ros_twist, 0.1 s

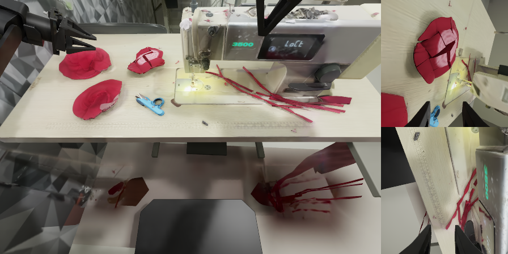R 513 -103 253, 0 -1 -100, 97 -24 1, 22. L 681 334 125, 29 -80 -53, 18 -50 85, 30. Base. Camera 219 27 399, 50 1 -86, 0 -100 -1

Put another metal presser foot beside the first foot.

right_twist: {linear: {x: 0.087, y: -0.036, z: 0.040}, angular: {x: 0.23, y: 0.14, z: 0.30}}
right_gripper: {position: 0.023}
left_twist: {linear: {x: 0.000, y: 0.000, z: 0.000}, angular: {x: 0.00, y: 0.00, z: 0.00}}
left_gripper: {position: 0.030}
cmd_vel: {linear: {x: 0.000, y: 0.000}, angular: {z: 0.00}}
